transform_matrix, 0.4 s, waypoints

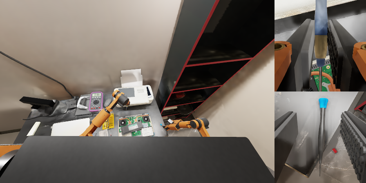R 338 -267 88, 28 25 -93, 66 -75 0, 38. L 503 95 179, 31 -12 -94, -17 -98 7, 11. Base. Camera 56 2 956, 61 0 -79, 0 -100 1
right matrix: 0.700 0.656 0.281 0.338 0.607 -0.755 0.248 -0.267 0.375 -0.003 -0.927 0.088; gripper: 0.038
left matrix: 0.936 -0.167 0.310 0.503 -0.137 -0.984 -0.117 0.095 0.324 0.067 -0.944 0.179; gripper: 0.011
base: 0.000 0.000 0.000

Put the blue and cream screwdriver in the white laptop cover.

right matrix: 0.701 0.656 0.281 0.338 0.607 -0.755 0.248 -0.267 0.375 -0.003 -0.927 0.088
left matrix: 0.938 -0.075 0.337 0.598 -0.037 -0.992 -0.117 0.042 0.343 0.098 -0.934 0.181; gripper: 0.000
